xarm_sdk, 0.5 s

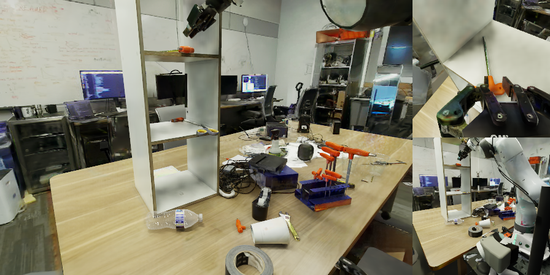R 766 33 680, 66 39 -64, 51 -86 1, 28. Camera 86 453 536, 78 -56 -28, -59 -81 0
arm.set_servo_cartesian([766.2, 33.3, 679.8, 179.0, -50.1, 31.5])
arm.set_gripper_position(289)

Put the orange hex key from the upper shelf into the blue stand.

arm.set_servo_cartesian([802.8, 62.2, 657.1, 179.6, -50.1, 35.4])
arm.set_gripper_position(290)
